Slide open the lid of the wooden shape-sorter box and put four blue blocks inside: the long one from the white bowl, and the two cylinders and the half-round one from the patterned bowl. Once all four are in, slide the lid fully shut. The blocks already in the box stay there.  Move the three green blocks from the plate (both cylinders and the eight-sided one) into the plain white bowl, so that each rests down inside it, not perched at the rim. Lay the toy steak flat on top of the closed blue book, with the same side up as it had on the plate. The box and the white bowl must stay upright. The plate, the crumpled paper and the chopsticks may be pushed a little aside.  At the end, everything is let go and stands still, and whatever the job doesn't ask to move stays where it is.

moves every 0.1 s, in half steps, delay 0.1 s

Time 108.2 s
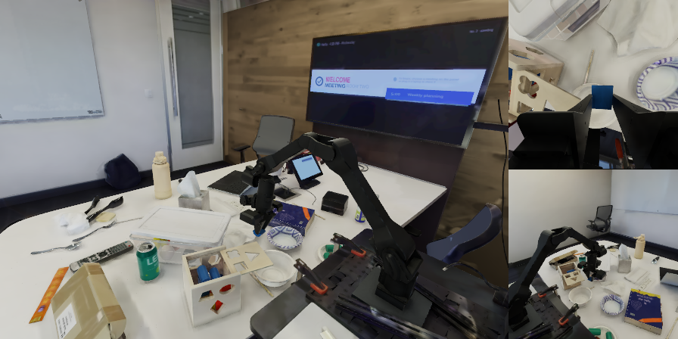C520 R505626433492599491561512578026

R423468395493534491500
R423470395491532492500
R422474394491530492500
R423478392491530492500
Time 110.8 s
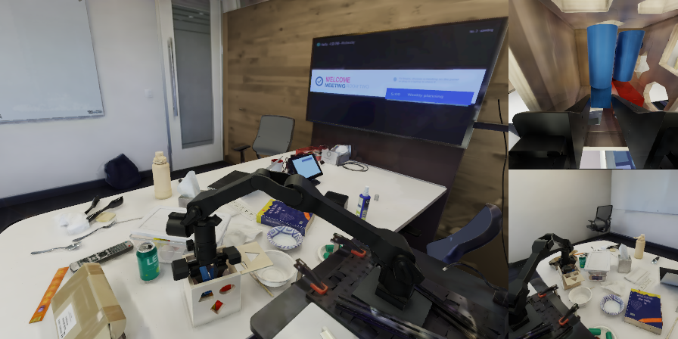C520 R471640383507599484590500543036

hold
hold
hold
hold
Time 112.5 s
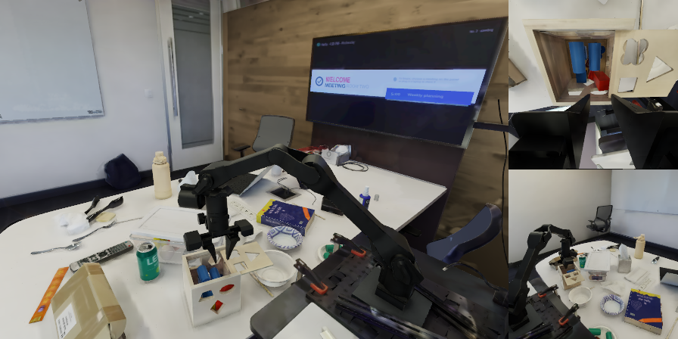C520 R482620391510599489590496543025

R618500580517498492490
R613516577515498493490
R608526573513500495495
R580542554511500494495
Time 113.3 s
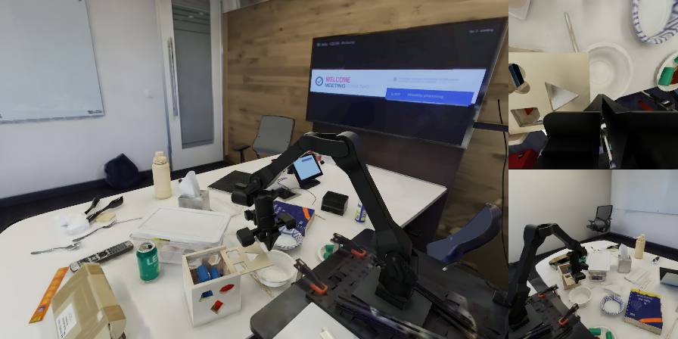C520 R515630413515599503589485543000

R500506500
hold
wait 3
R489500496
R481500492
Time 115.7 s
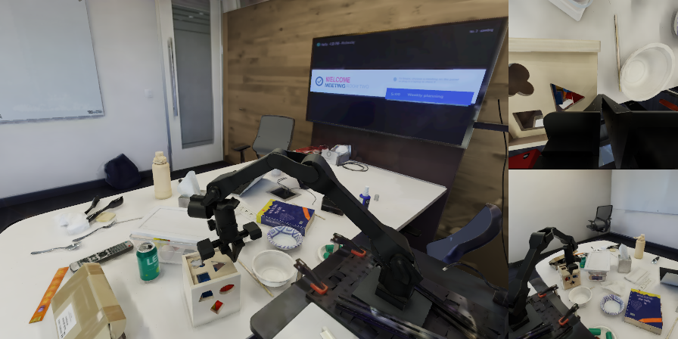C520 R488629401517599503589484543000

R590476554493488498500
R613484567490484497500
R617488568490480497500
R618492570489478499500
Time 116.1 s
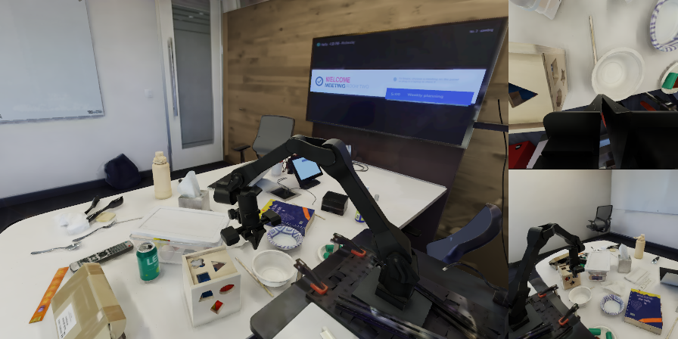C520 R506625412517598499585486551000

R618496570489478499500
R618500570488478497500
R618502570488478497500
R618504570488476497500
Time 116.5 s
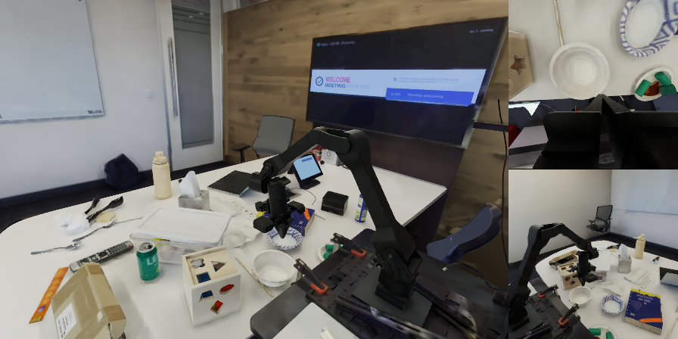C520 R529624426518598492576491564000

R621508570488476497500
R621512570488478497500
R619514567488478497500
R616518567490480497500
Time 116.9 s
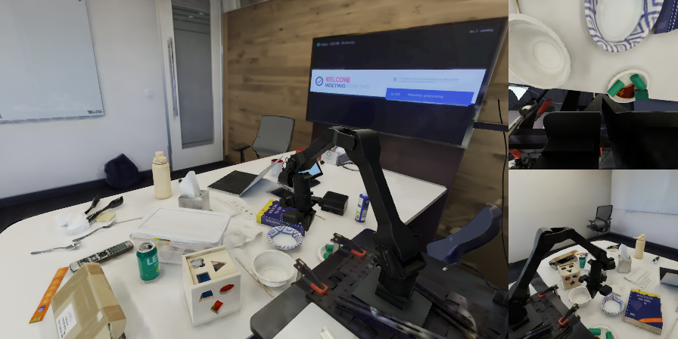C520 R552626440519597486565498576000

R612524562490482497500
R591530548493486498500
R571536536496490498500
R540534515496494498500
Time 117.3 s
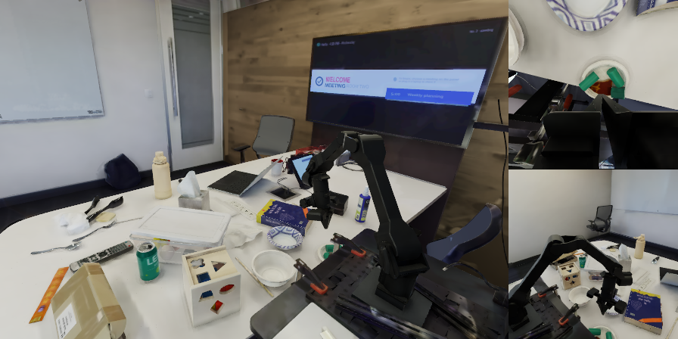C520 R572631451521596482556503583000

R518528504
R506514501
R503506498
hold
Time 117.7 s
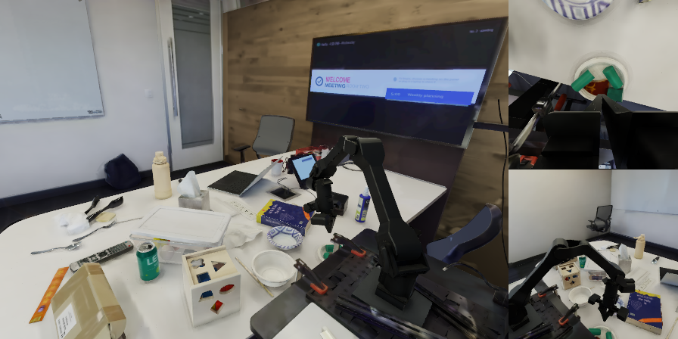C520 R576635452522596481555504584000

hold
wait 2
R498516501
R494532502
R490558500
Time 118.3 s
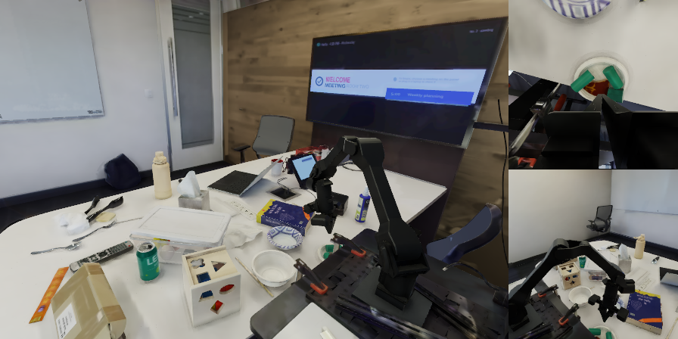C520 R576637452522596481555504584000

R487576500
R493572498
R494558499
R497550500
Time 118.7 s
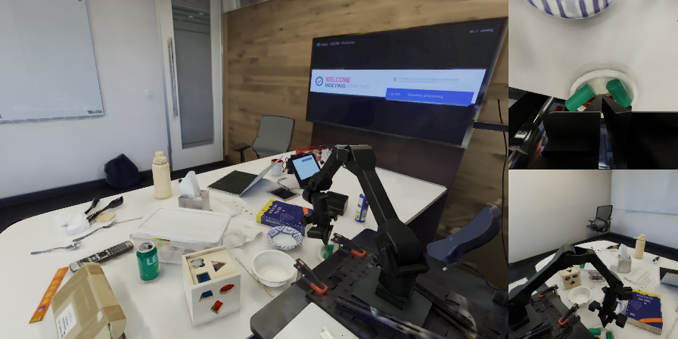C520 R574651452522596482554503584000

R500550500
R498536507
R493522508
R487508515
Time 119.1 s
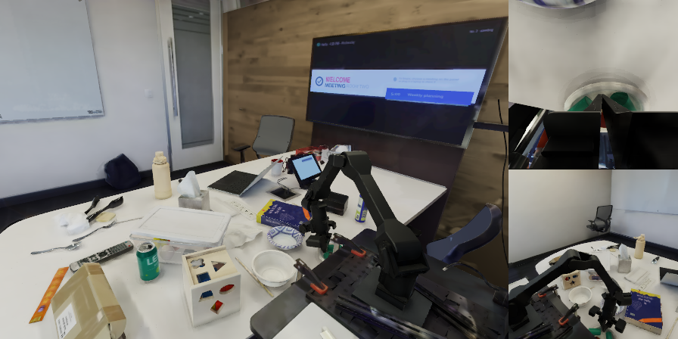C520 R574659452522596482555503584000

R482502519
R482502519
R482502522
R484502518
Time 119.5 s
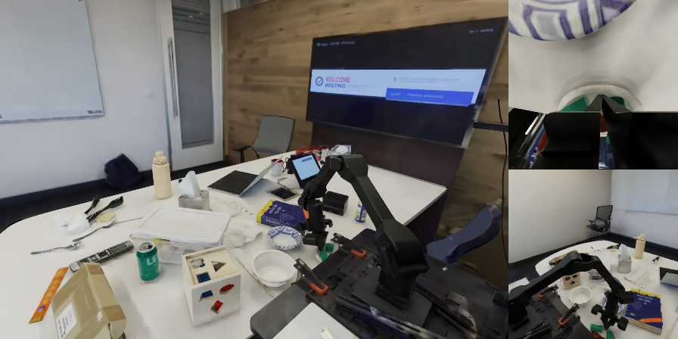C520 R571659455523596482554503584000

R484502515
R491502507
R497502502
hold
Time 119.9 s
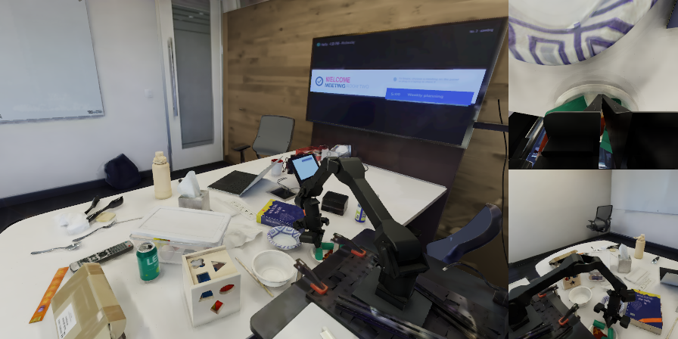C520 R569659458523596482554503584000

hold
hold
hold
R499486498
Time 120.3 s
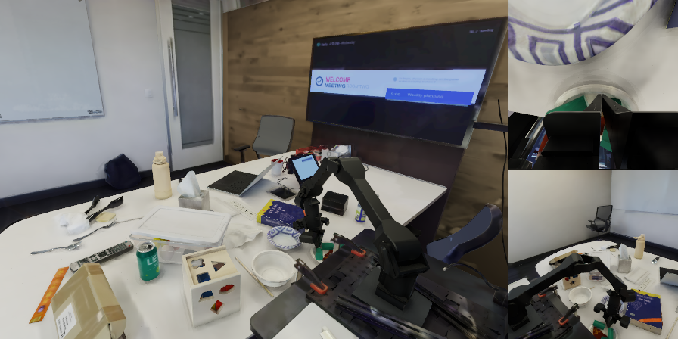C520 R569659458523596482555503584000

R499470498
R499456496497524500500
R499452493496548498500
R499456488495570497540
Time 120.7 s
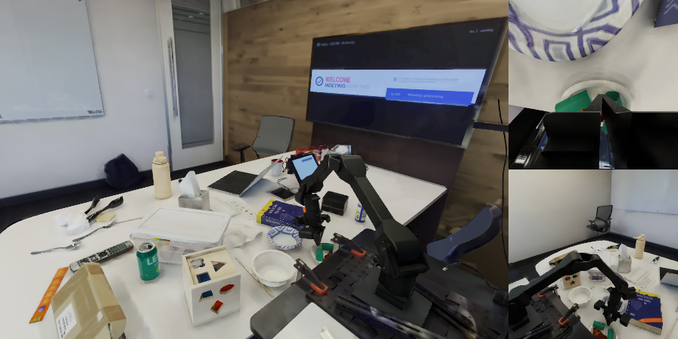C520 R568654458521595478562504578000

R500462484495578497540
R499464483493582498534
R498466481493582498512
R498468478493578498500
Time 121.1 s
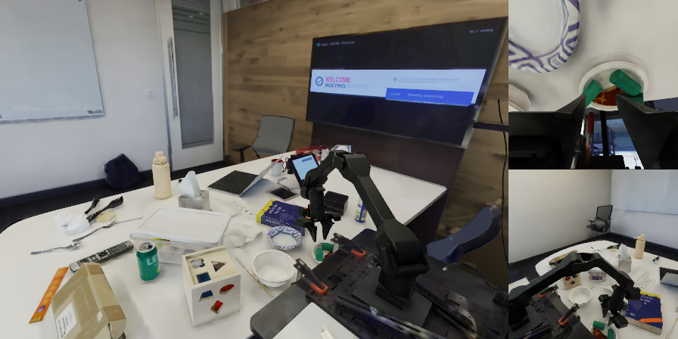C520 R568646454510593466594503535044

R497470477492576496500
R497484474493562498500
R497494477496552498500
R496508482499528498500
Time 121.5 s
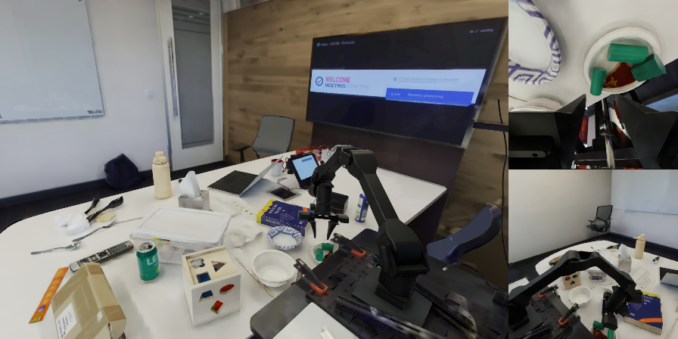C520 R567642449495591459599500487044

R497514490499510498500
R499508496
hold
hold
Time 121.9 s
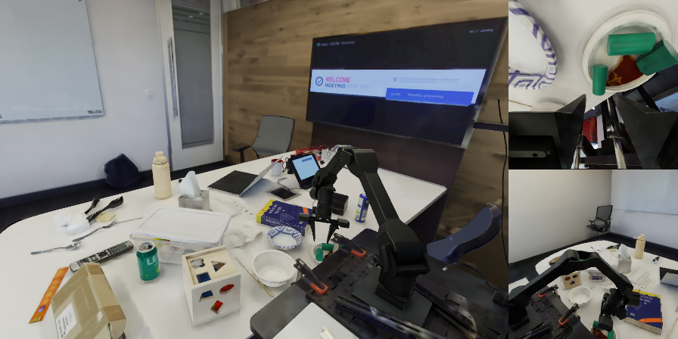C520 R567644447492591460598499478044

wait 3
R503518500501504502500
R503536498501506502500
R502548486499506498500
R498550481
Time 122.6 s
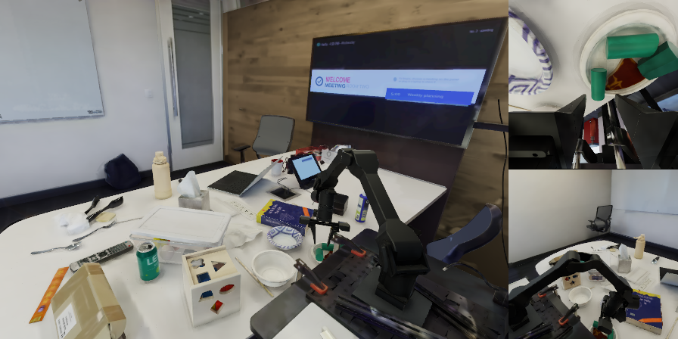C520 R567648447491591461597500476044

R496540482
R497532487
R498516494500500500495
R499506498500500500495
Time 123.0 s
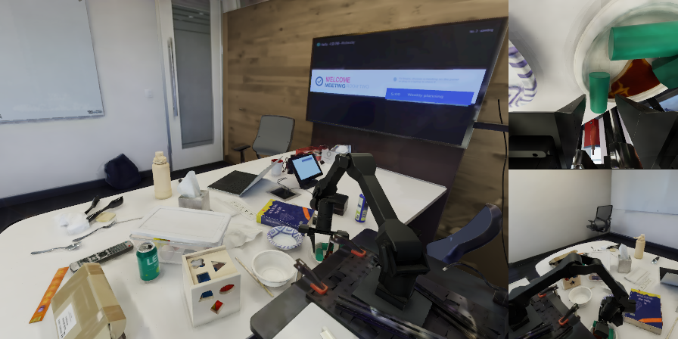C520 R567655444491591461597499475042

R497500500500500500490
R500498500500500500490
R500500500498502501490
R500500500498502501490
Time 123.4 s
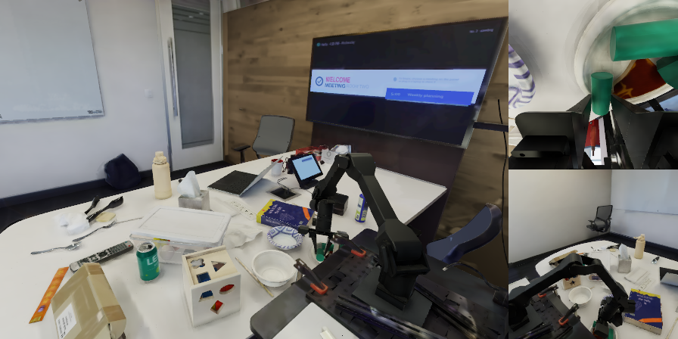C520 R567656444491591460597499475028

R498500501500500500495
R500500500500500500490
R500500497500500500495
R502500499500500500495
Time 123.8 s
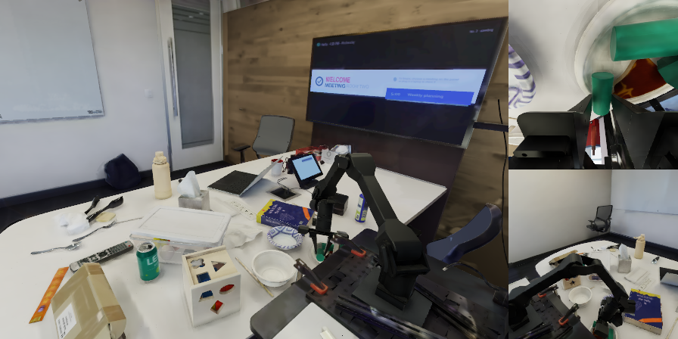C520 R567656444491591460597499475025

R499500498500500500495
R498500501500500500505
hold
hold
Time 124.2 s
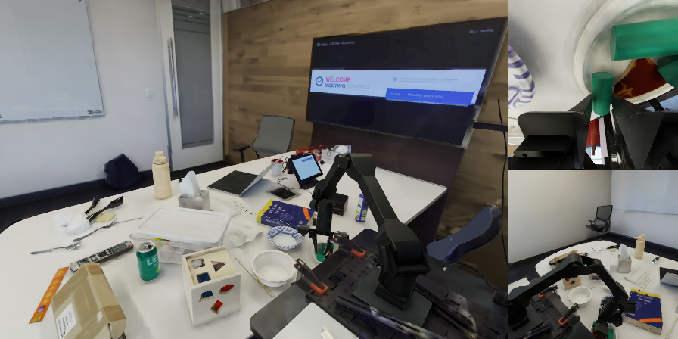C520 R567656444491591460597499475025

R502484506
R504470512
R494438518
R485416517
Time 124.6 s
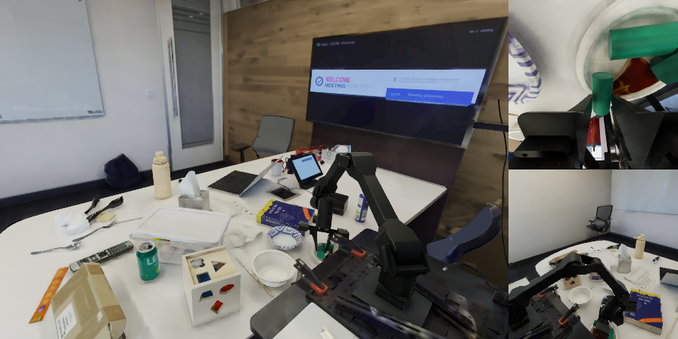C520 R567650446490591460597499474025

R451416490
R422424465
R398448440
R393464434
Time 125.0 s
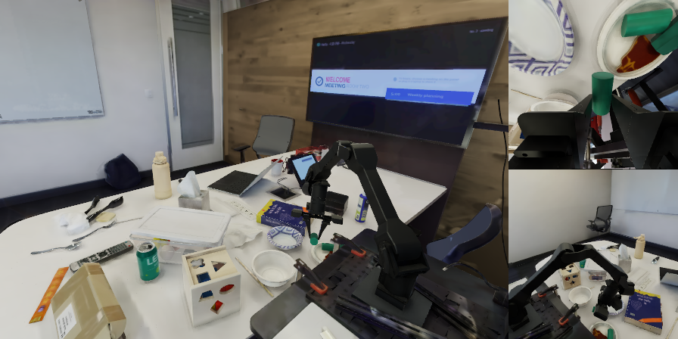C520 R556636442491591460597499475025

R391482428514522492500
R391490425526542485500
R396506429535556480500
R401514435540558479500
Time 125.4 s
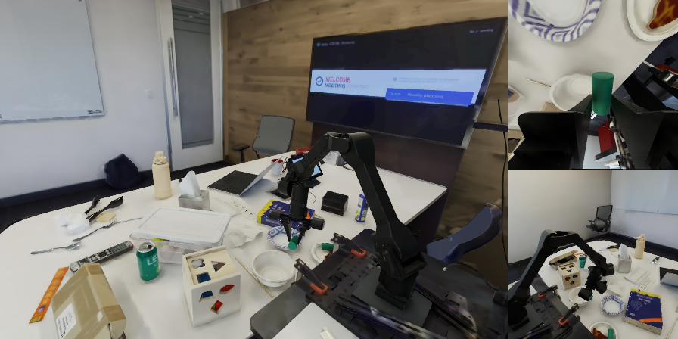C520 R532633426493597476588494453025

R422526446532548483500
R438530460525536486500
R467528477514520492500
R484524490508512497500
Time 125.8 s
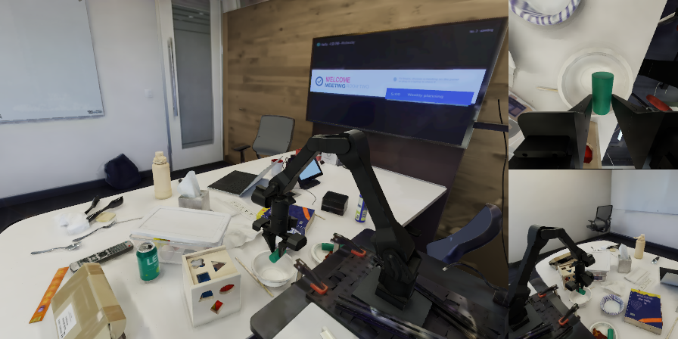C520 R521637417501600494573495432025

R497514500503506498500
R499506498
hold
hold
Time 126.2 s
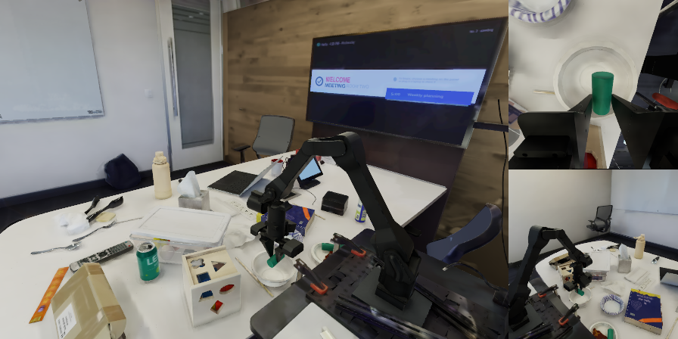C520 R520640416503600496570496429025

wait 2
R500518500
R498534501
R500550500
R500558500
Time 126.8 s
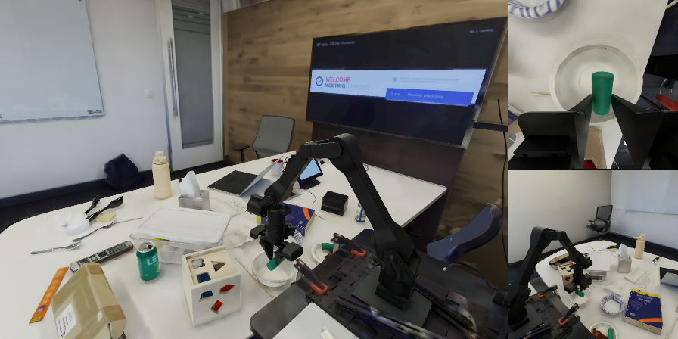C520 R520645416503600497570496429025

R502548499
R502534499
R500516500500500500515
R500506500500500500515
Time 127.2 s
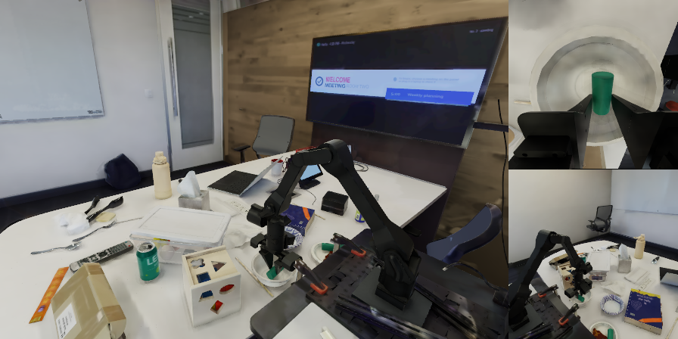C520 R520653416503600496570495429028

R500500500500500500509
hold
hold
hold
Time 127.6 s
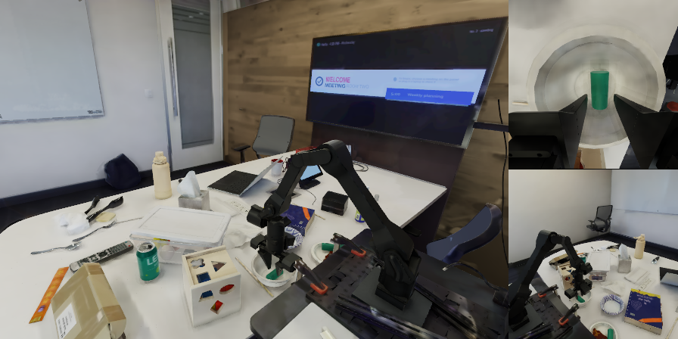C520 R520653416503600496570495429040

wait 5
R500484500
R500468500
R513438510499486498500
R528414516496472495500
R556406532493454495521
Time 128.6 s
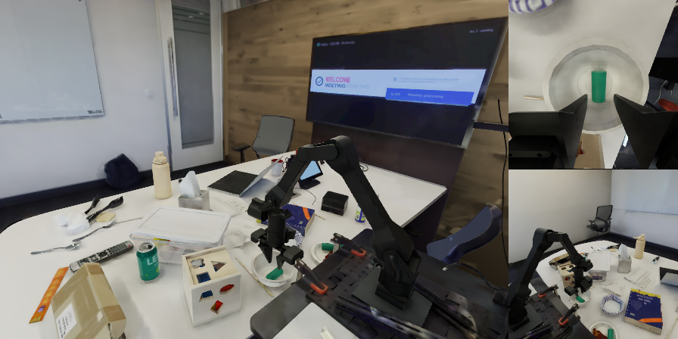C520 R521645418503600496574495433040

R577410544491444492521
R595424553491434489510
R599432555491428489500
R609448555490424487500
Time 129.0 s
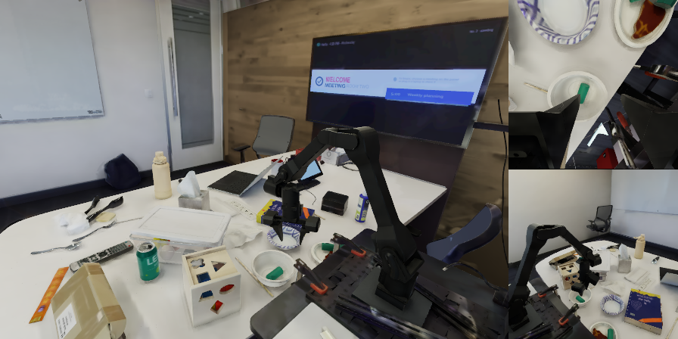C520 R537628427511599492594487468061

R610456559490422487500
R615472560489422486500
R618486560487422487500
R618512557489426489500
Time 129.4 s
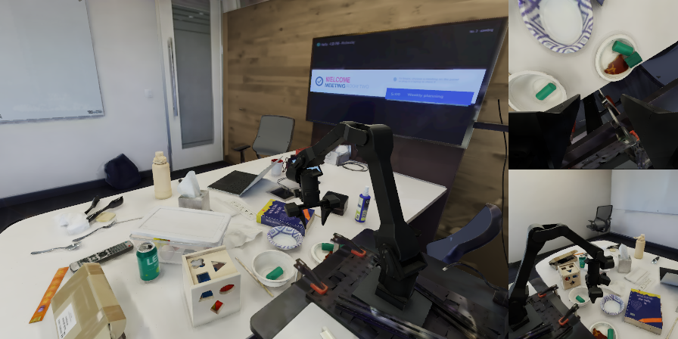C520 R558620439521597492596481522061

R614532555491428489500
R600560544491434489500
R584578536493440491500
R559580520494456492500
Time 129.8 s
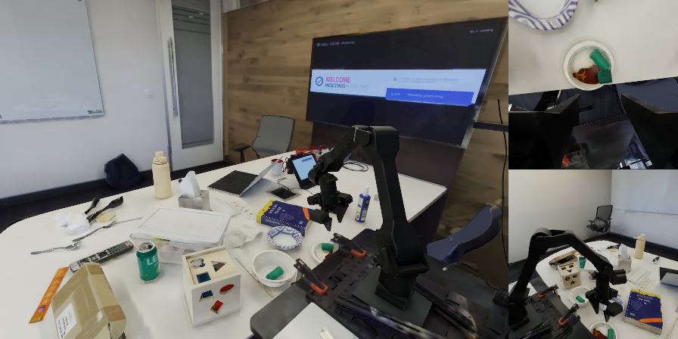C520 R580629449528596498573480565061

R539572510495470494500
R519548505499484498500
R511532501498492501500
R504514499
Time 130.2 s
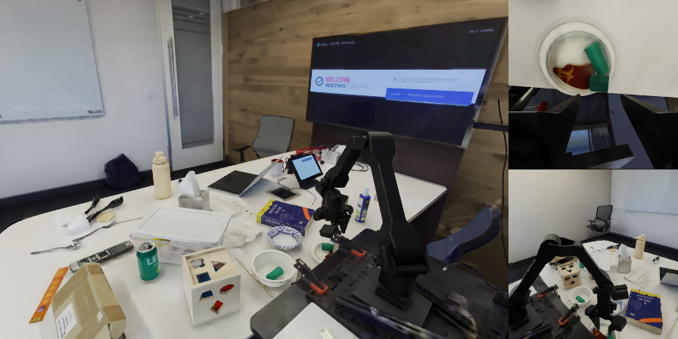C520 R587641451530595501559481579061

R503504500
hold
hold
R500510503497500492500
R502520506492500486500
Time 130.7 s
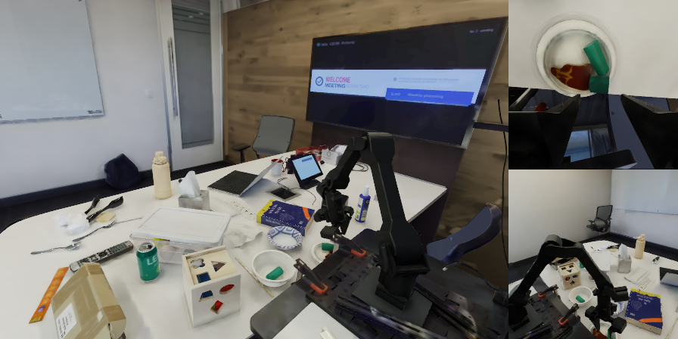C520 R587643451531595500558481579061

R507532505488498479500
R514538505486498475500
R516540500490498485500
R517538499
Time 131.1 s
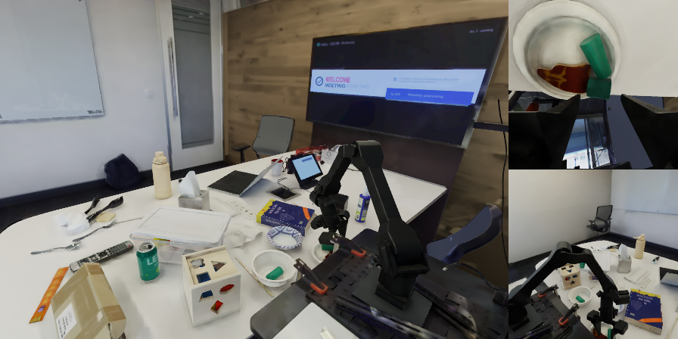C520 R589649452543590494554479581061

R516532498
R512524499
R507510499500500500495
R503504500500500500495
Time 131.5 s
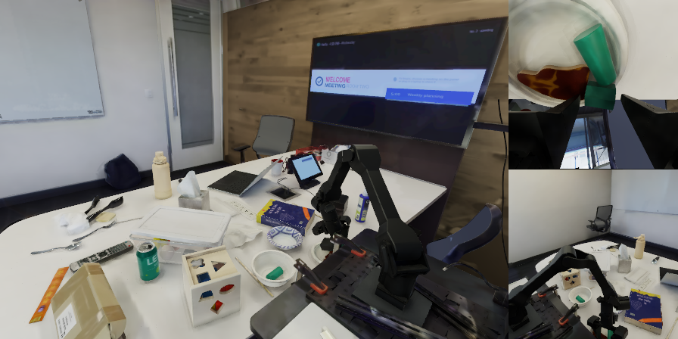C520 R592654452544590494555479581059

R500500500500500500490
R500500500500500500490
R500500500500500500490
R500500500500500500490
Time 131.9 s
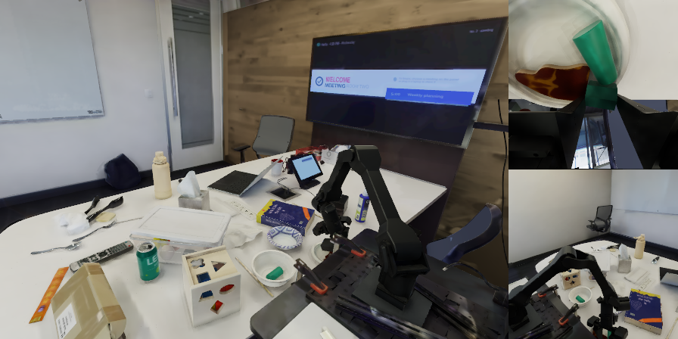C520 R592655452544590494555479581043

R502502499500500500495
R500500500500500500490
R500500497500500500495
R499500498500500500495
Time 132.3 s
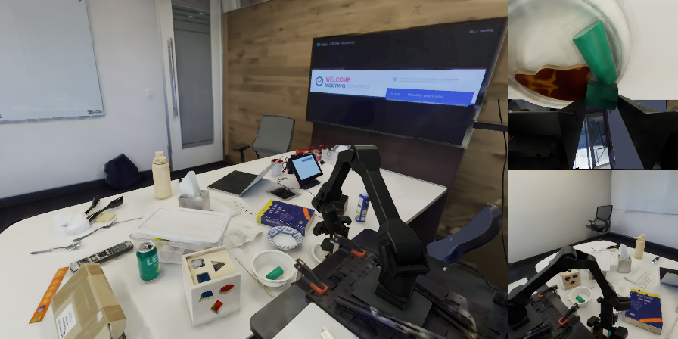C520 R592655452544590494555479581040

R498500501500500500495
R501500502500500500505
hold
hold
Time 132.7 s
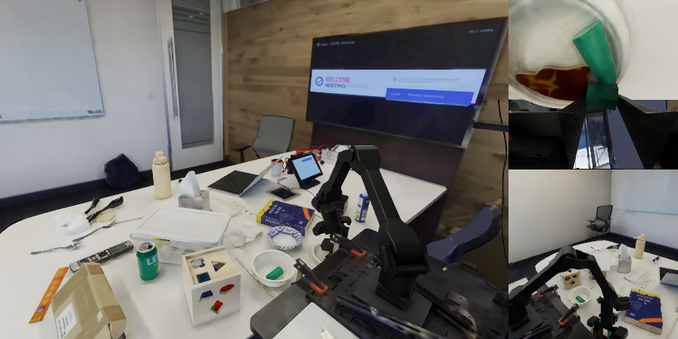C520 R592655452544590494555479581040

hold
R492484499
R486470501
R458450495500502503500
R436438489499504506500
R405446476499504511500
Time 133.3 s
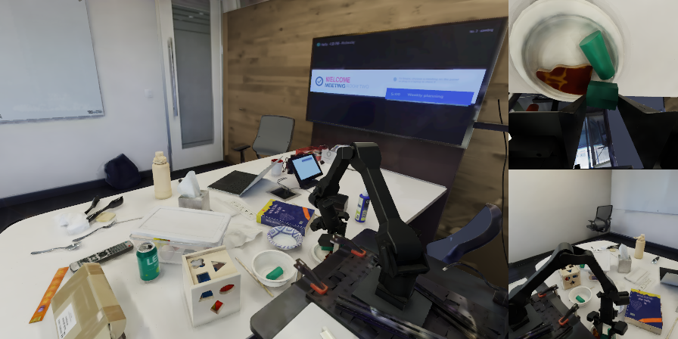C520 R587648451543590494555479581040

R389458465498506514500
R379472455497508515500
R377478457497508515500
R377484454497508515500
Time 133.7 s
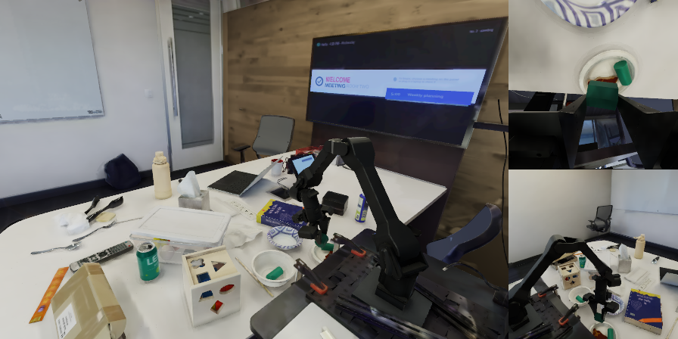C520 R565640444535593490560486579040

R377488454498508517500
R376492452498508517500
R376496452498508517500
R379496452497508515500
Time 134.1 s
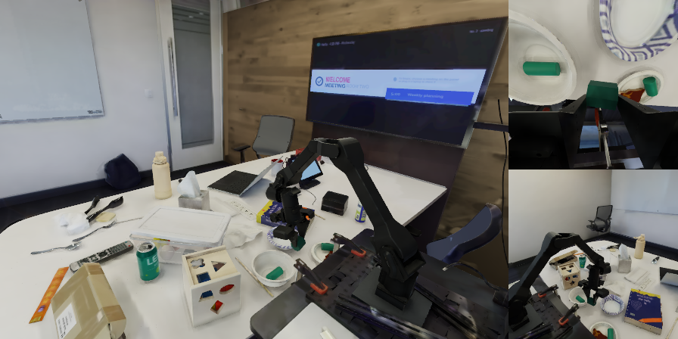C520 R537638434523596487566494575040

R387498453497506512500
R406500462497504510500
R424502468499504508500
R451502480
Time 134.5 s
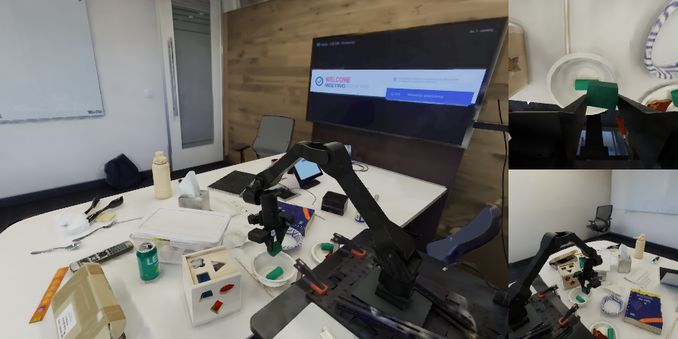C520 R519638426517597485568500573040

R470502488
R488502497
hold
hold
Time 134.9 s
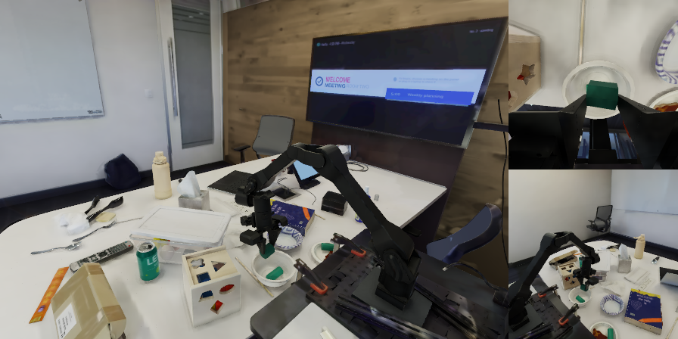C520 R514638424515598485569500572040

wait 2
R502518499498494501500
R503536498498486501500
R503554498498488501500
R500560500498494501500
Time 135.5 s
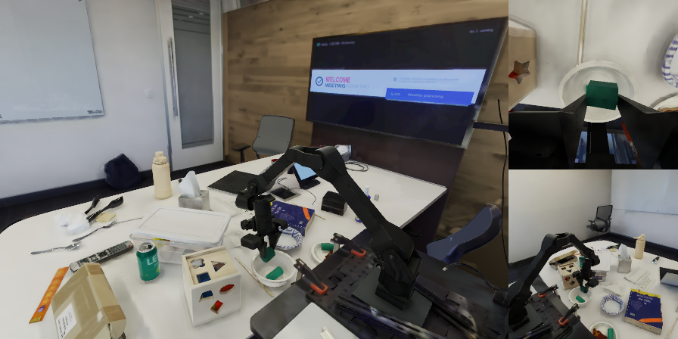C520 R515644423516598485564502577040

R500550500
R500534500
R498516501501500502515
R500506500500500500515
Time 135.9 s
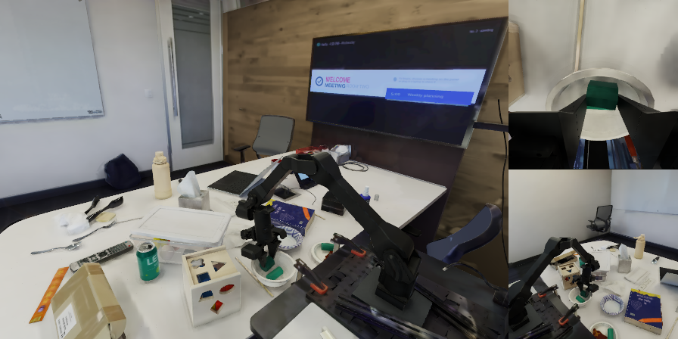C520 R515651423515598485564502576042

R500500500500500500509
hold
hold
hold
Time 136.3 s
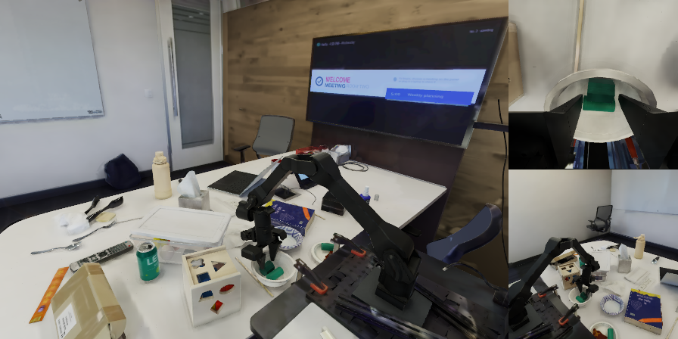C520 R515652423515598485564502576054

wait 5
R500484500
R501466502
R526446517500512500520
R553436532500524500520
R585444550499536498509
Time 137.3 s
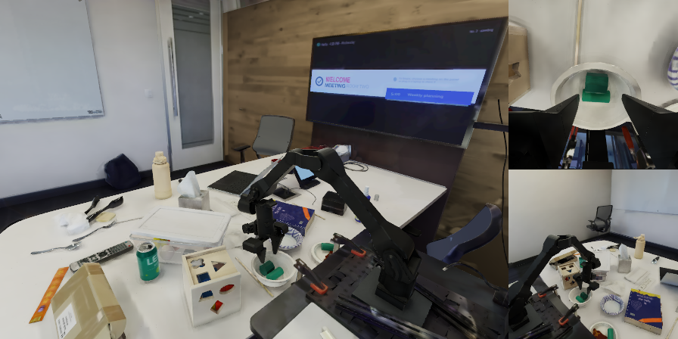C520 R518644426514598484568502573071

R602458560499542498500
R615474565499550498500
R616484567499552498500
R615494565499554498500
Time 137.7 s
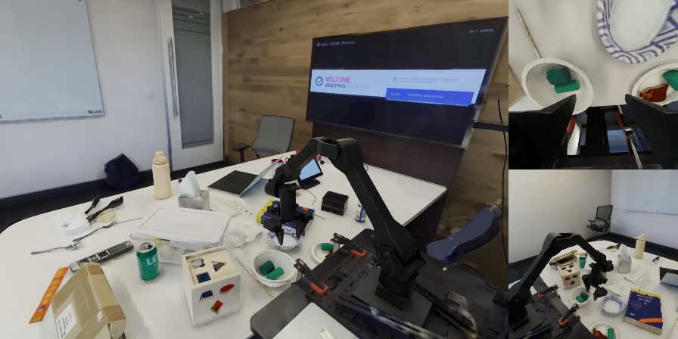C520 R538636438510598480587501549074

R614496568499554498500
R616502567499554498500
R615508565497552500500
R611518563497546500500
